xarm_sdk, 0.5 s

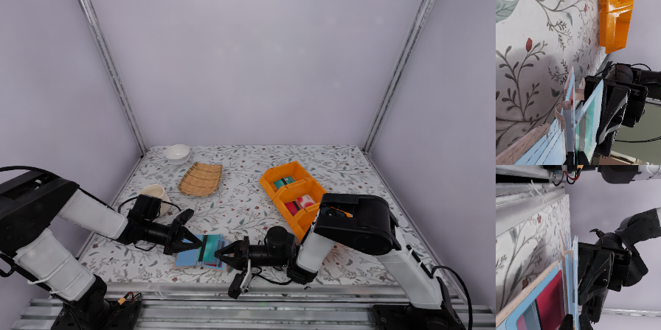R 145 105 64, 4 100 -8, 1 8 100, 3. L 180 175 63, -7 -94 -34, -1 -34 94, 2. Camera -169 8 666, 77 2 -64, 2 -100 -1
right.set_servo_cartesian([144.8, 104.8, 63.9, 94.8, -0.3, 177.5])
right.set_gripper_position(30)
left.set_servo_cartesian([179.8, 175.2, 62.6, 109.9, 0.9, -3.7])
left.set_gripper_position(15)

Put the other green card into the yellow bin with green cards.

right.set_servo_cartesian([144.1, 102.2, 62.9, 94.8, -0.5, 177.6])
right.set_gripper_position(0)
left.set_servo_cartesian([180.5, 221.3, 80.6, 111.1, 1.3, -2.3])
left.set_gripper_position(0)
